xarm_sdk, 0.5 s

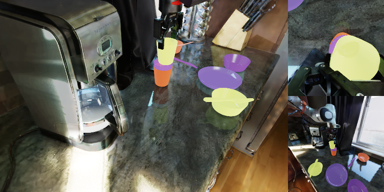R 620 4 182, -1 -2 -100, -3 100 -2, 77. Camera 267 532 428, 52 -60 -61, -75 -67 1
arm.set_servo_cartesian([619.6, 3.8, 182.3, -178.8, -0.7, -178.1])
arm.set_gripper_position(739)

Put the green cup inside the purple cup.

arm.set_servo_cartesian([634.8, -3.9, 198.0, -179.5, -0.8, -179.8])
arm.set_gripper_position(358)
